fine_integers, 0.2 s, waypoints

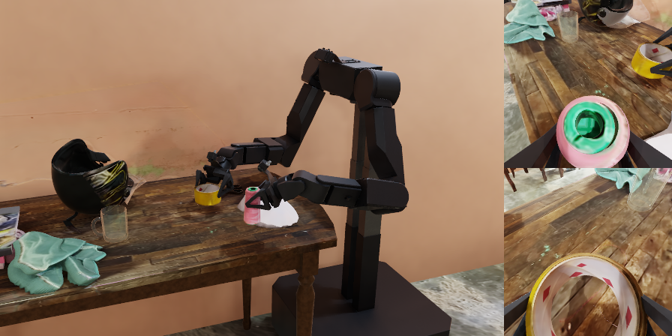R 548 30 82, 63 58 -52, 69 -73 2, 90. L 475 275 138, 75 -49 -45, -54 -84 2, 48. Camera 983 1690 794, -32 -88 -34, -94 34 0
54769,3002,8154,-22923,-9213,-13006,8963,47504,27515,13751,23401,-6660,14394,4762

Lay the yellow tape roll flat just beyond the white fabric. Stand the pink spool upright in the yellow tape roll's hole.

53938,8917,7626,-21810,-10824,-12208,4922,47069,28567,13996,23730,-6268,14691,456
